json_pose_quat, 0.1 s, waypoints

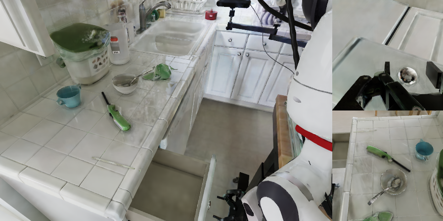R 294 312 -130, 55 -34 -76, -1 91 -42, 58. Camera 370 615 537, 27 -70 -66, -93 -36 0
{"arm": {"position": [0.294, 0.312, -0.130], "rotation": [0.281, -0.068, 0.935, -0.204], "gripper": 0.058}}

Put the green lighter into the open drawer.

{"arm": {"position": [0.295, 0.326, -0.099], "rotation": [0.278, -0.075, 0.936, -0.205]}}
